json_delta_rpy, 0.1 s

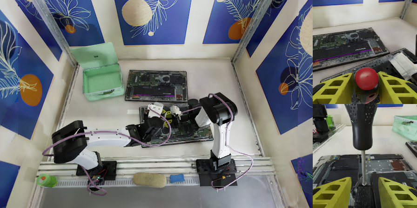R 252 -46 58, -4 99 -15, 100 4 -2, 34. L 252 -20 170, 87 -34 -36, -35 -94 3, 30. Camera -164 -9 951, 50 0 -86, -2 -100 -1

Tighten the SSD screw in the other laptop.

{"right": {"position": {"x": -0.4, "y": 5.0, "z": 0.0}, "rotation": {"roll": -0.1, "pitch": 0.0, "yaw": 0.3}, "grip": 0.31}, "left": {"grip": 0.00}}
